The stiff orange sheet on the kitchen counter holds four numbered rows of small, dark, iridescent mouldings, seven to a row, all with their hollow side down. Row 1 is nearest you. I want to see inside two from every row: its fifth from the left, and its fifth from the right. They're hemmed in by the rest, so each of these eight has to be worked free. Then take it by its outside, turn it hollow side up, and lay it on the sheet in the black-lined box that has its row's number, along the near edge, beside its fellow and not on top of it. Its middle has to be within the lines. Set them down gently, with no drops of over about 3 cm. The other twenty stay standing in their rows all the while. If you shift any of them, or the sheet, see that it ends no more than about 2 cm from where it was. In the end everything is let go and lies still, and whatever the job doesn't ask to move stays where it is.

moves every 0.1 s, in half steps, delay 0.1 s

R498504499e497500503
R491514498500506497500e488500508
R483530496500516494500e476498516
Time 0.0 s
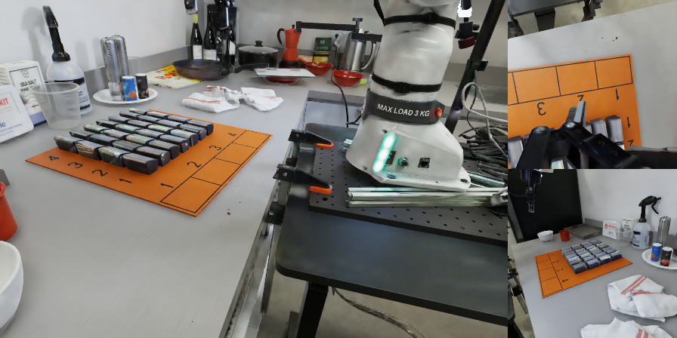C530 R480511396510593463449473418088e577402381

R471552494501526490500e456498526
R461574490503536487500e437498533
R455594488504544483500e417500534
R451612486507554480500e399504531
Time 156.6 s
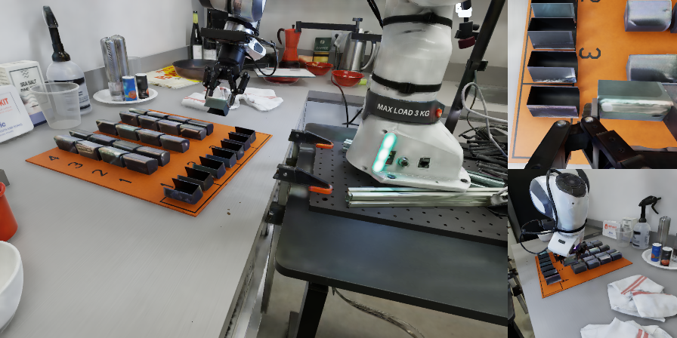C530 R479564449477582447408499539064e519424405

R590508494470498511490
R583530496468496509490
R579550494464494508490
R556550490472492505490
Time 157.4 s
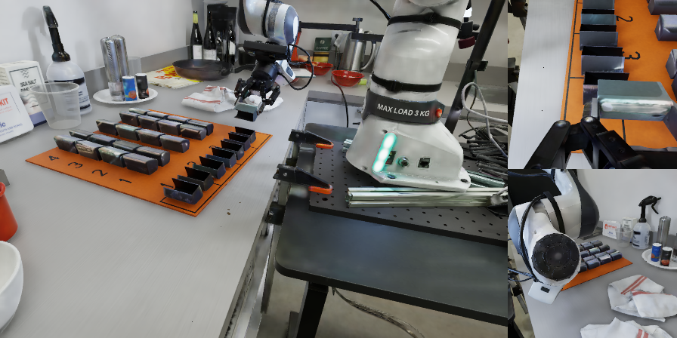C530 R499570451466557425408497540064e520437426

R525556490480496501490
R515548489484496500490
R510544488490496499490
R508536488494496498490
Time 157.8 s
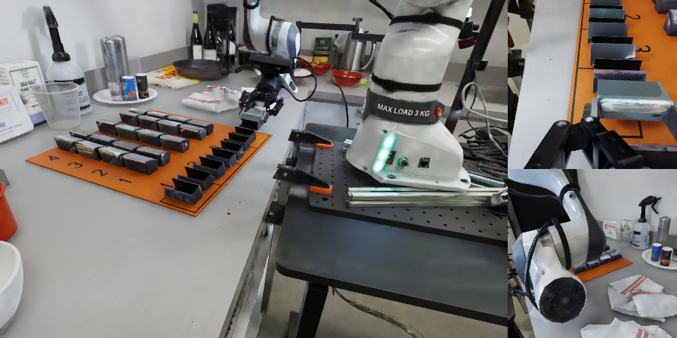C530 R502577452465550420408498539064e519447433

R506526487495498496490
R505520485495498496490
R506516487
R507514485
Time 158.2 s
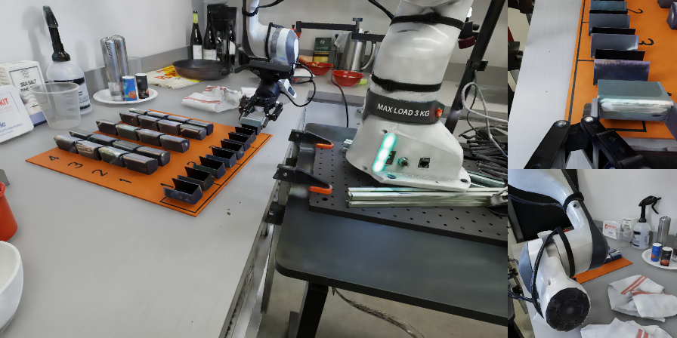C530 R502580452466549420408498538064e518451435

R509514487
R510514485
R510512485
R507512482497500497524
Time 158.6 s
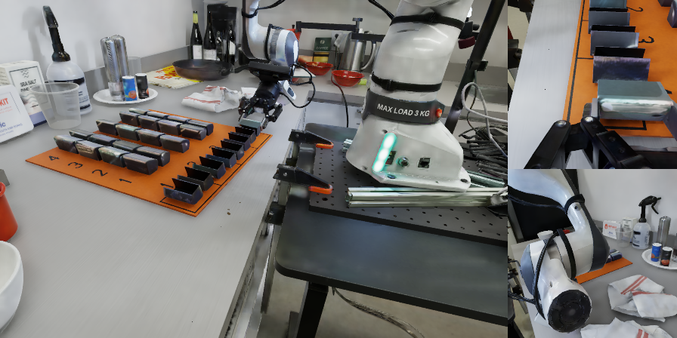C530 R502581452466549420408498538064e518452435

R507510480497500497524
R507508480500498494524
R509506481502498494515
R510506482516500488506
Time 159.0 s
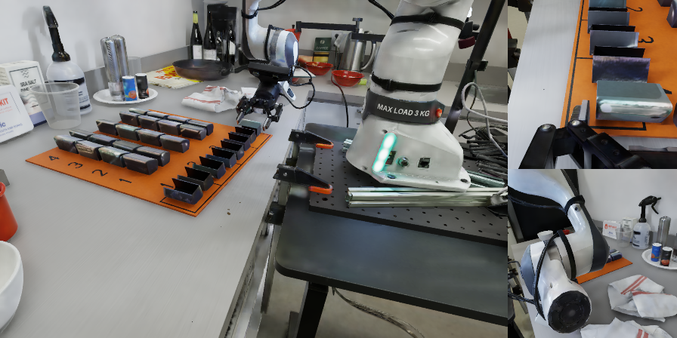C530 R501581452465548420408498538085e518452435

R510504482530500481500
R511502481542500476500
R511494475549500474500
R512490471551500472500
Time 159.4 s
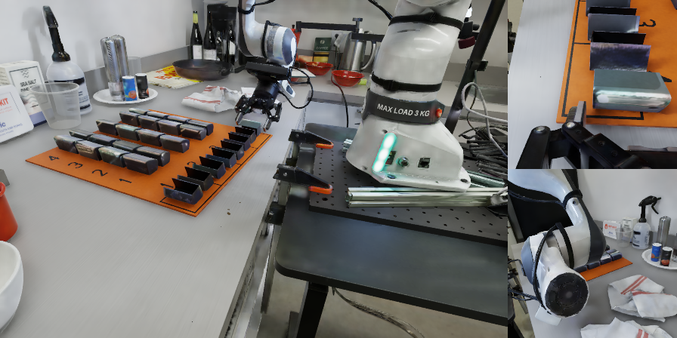C530 R501584454469561427407497537088e516448430

R516488469551502472500
R522486469548504473500
R525486471549506474500
R528484474549508474500
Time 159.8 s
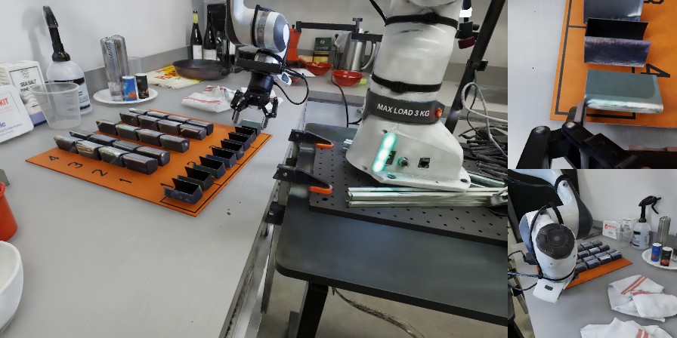C530 R499583454477580445406497535088e513437416

R528484474549508474500
R531482474549506474500
R531484474548506475500
R531486477548506475500
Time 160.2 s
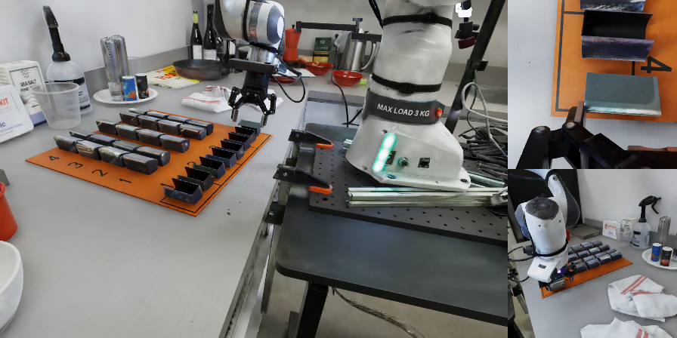C530 R499583455486593467407498536088e513429403

R532488478549506477500
R534490482545504478500
R534490482540504479500
R534492482527502484500
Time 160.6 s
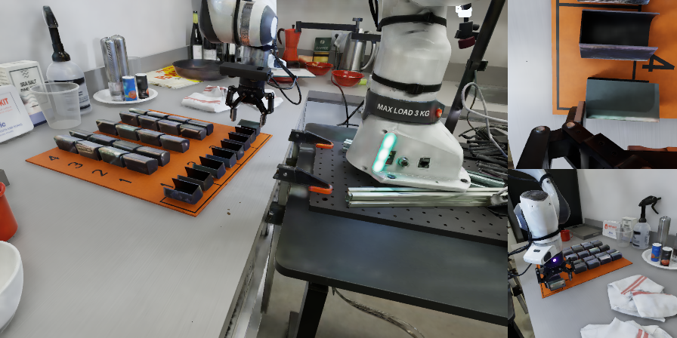C530 R499582454495599490407499537088e513426392

R532492485516502490500
R533494489509504492500
R532494493507504495500
R531494492504504495500
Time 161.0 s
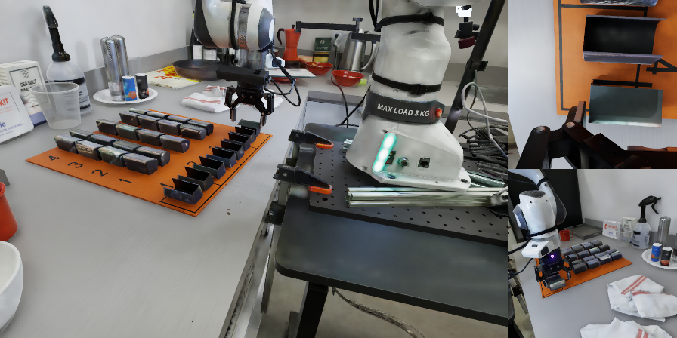C530 R500581453498600498407499537088e512426388

R529494491504502495500
R523494488
R512494489
R502494491
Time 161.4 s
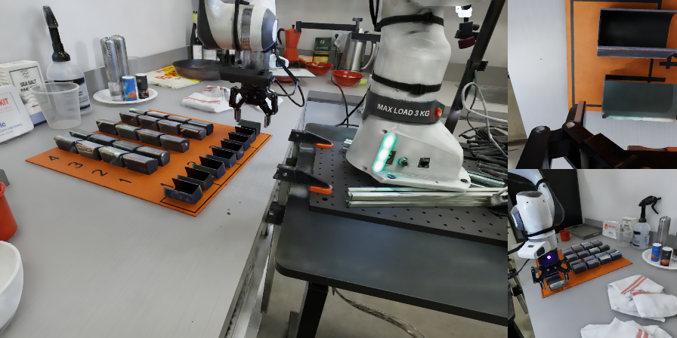C530 R503581453500600499407500538088e512425387

R498496496
hold
hold
hold
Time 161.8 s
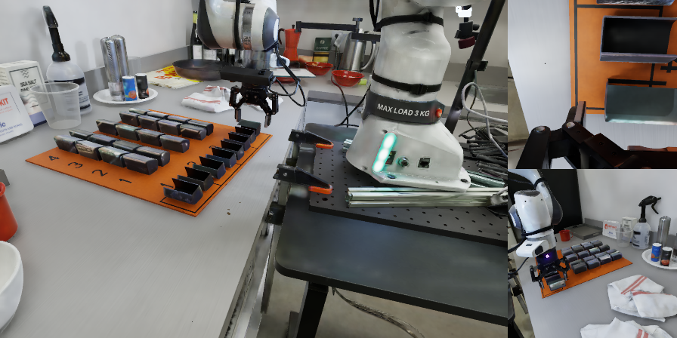C530 R503581452500600500407500538088e513424387

hold
hold
hold
hold
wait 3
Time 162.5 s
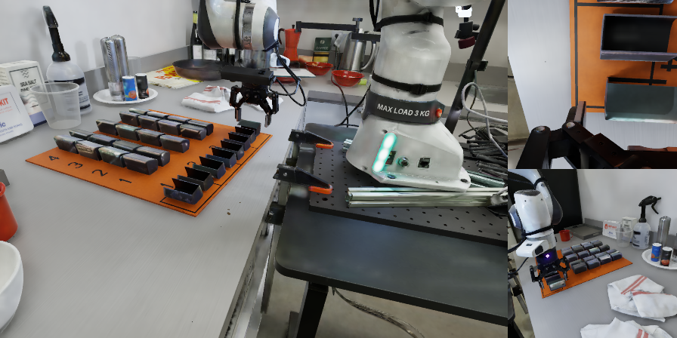C530 R503581452500600500407500538088e513424387

R492502501500504500500
R484502500500506500500
R486502501500506500482
R486504501500504500482
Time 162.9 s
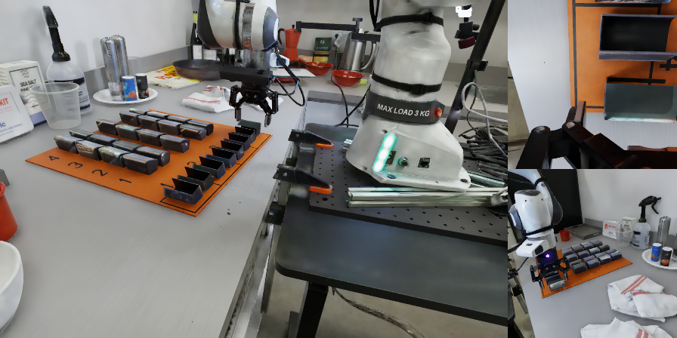C530 R503580453500600500408500539086e513424387

R490504499500502500467
R493504499500500500477
R494500498498500499485
R494496498497500500488
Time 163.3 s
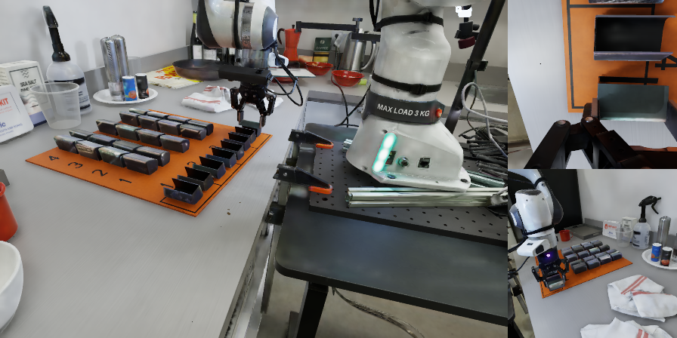C530 R502580453500600500408500540064e513424387

R493490496485500505488
R492488493470500513488
R490488494457500519490
R489488498451500526490
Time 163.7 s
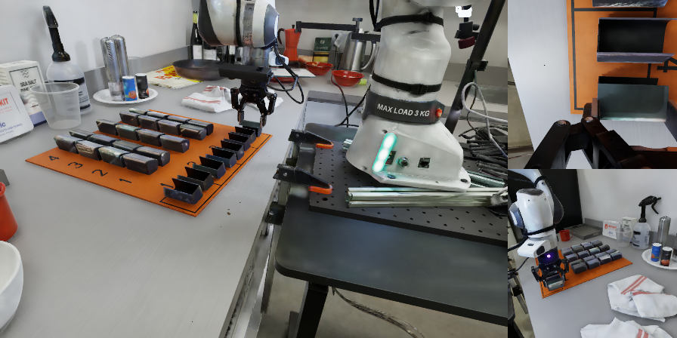C530 R503580452499600493408502540064e514424389

R487486502448498529490
R486488501447498531490
R486490498447496531490
R484496497448496529490
